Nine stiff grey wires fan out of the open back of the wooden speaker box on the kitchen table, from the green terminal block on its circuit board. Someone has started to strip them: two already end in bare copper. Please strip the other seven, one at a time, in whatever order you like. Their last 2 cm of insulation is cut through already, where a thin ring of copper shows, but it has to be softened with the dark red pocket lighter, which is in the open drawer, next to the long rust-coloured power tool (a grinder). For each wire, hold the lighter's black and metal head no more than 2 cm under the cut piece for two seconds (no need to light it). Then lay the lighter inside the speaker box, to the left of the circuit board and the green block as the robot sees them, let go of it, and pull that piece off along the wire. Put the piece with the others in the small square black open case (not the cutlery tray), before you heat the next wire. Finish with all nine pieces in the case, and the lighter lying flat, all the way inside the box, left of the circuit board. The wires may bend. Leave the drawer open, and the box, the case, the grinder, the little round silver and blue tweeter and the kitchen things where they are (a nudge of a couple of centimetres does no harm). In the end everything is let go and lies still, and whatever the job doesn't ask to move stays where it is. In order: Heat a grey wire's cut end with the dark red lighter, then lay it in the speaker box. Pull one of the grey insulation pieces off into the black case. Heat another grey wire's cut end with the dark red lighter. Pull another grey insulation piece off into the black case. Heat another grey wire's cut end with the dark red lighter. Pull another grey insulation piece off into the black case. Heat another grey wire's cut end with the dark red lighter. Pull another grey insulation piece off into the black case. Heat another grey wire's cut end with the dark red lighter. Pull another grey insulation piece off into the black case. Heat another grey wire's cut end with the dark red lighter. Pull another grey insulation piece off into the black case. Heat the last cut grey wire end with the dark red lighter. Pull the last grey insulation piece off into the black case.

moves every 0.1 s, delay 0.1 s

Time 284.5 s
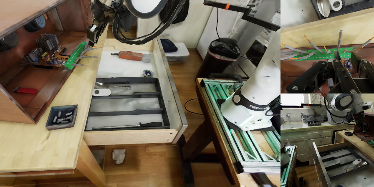C548 R456571378454588511478500402027e593475351

R496499501
R496500500
R497502500
R497502500
R498503500
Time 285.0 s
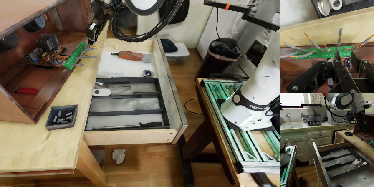C548 R455570378454588511478500402027e593475351

R498503500
R498502500
R498501500
hold
hold
R500508500
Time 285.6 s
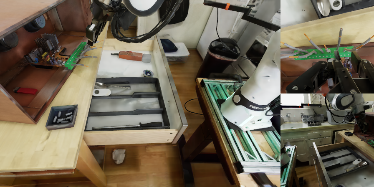C548 R455571378455589510478500402027e592476352

R500517500500499500500
R501528500
R501535500500498501500
R501535500
R502532501
R503526501
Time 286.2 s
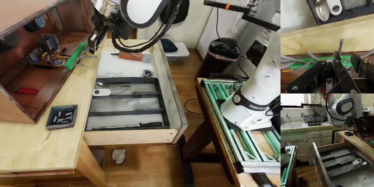C548 R454581378456589509479499402027e588478353

R503522502
R503518502
R503516503502499502500
R503511502502499502500
R504506502502499502500
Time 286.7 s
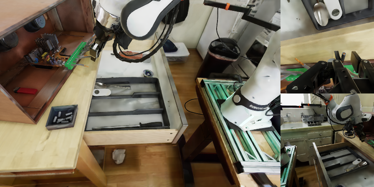C548 R454589378456589508480498402027e584480355

R504502502503499502500
R504500502503499502500
R504500502503499501500
R505500502
R505501501502499501473
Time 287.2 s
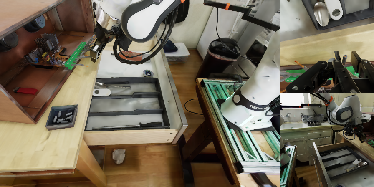C548 R454590378455589508480499402027e584480355

R504500500501500501473
R503499499501500501476
R503498499500500500486
R502497499500501500494
R502497499500501500494
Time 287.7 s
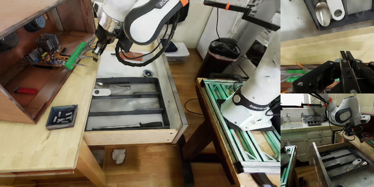C548 R455591378454588509481501402006e584480355

R506498498500501500494
R511498497
R514499497
R516499496
R517499496
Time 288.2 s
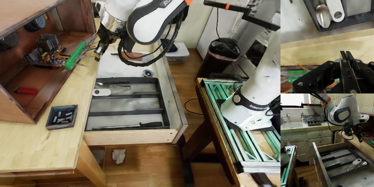C548 R457590378454588510481501402006e586479354

R517500496
R522500495
R527500495
R525497486498499499494
R521493478498496498494
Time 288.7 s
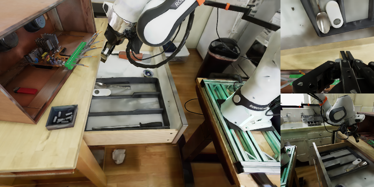C548 R465590376454588510482502402006e591476352

R508490467498493496494
R498488460498490495494
R491490456498489494494
R485491454498488494494
R480493454498489496494
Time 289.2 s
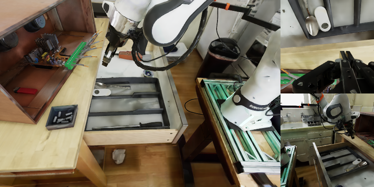C548 R467586363457590506490502400006e596474349

R477495454498489497494
R475498454498490497494
R473502454498490498494
R470505454498491499494
R469508455498491500494
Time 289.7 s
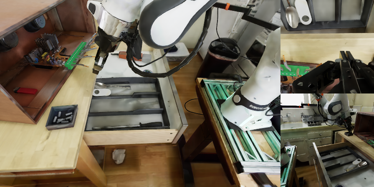C548 R462583346457590501502502400006e594474346

R468509456498492501494
R466510456498493502494
R465509456498494503494
R464509455498494504494
R465510456498495504494
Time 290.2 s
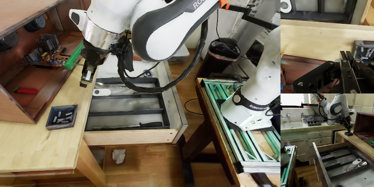C548 R455584330455589496512501401006e588477345

R466510460498495504494
R470509469498497503494
R473512477498498502494
R476514483
R478516486
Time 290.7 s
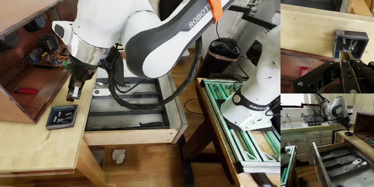C548 R449585316452587492518501402006e582480343

R479515488
R481514489499500501494
R482511492
R483511493
R484512494
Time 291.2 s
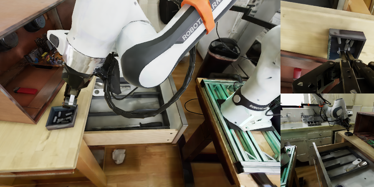C548 R447589313452587492519501402006e578483341

R484513494
R485513495
R486511496
R486508497
R487506498
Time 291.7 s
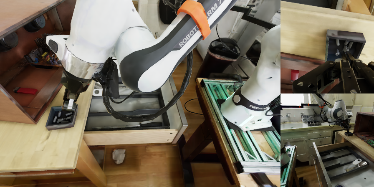C548 R446591311452587492519501402006e576484341

R487505498
R488506498
R489506498
R492505499
R495503499
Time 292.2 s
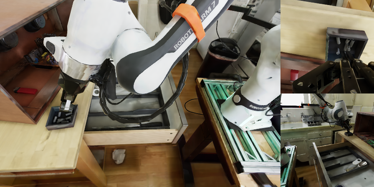C548 R443592311451587491519501402006e575485341

R498500500
hold
R502498500
R503498500
R503499500
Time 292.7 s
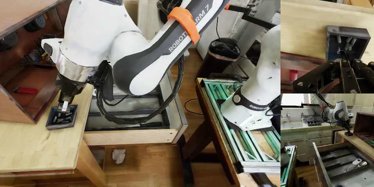C548 R442593311451587491519500402006e573487341

R503499501
R503499501
R503499501
R503499501
R503499501
R503505501
R503511501
R503514501
R502516500
R500513499
R498510499
R497507498
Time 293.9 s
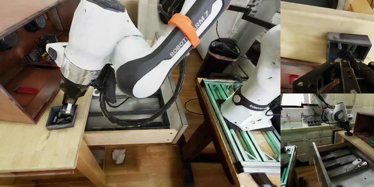C548 R443596311452587492519501402006e573487341

R497505499
R497505498499500501514
R497505498499500501508
R498505499499500500508
R499504499
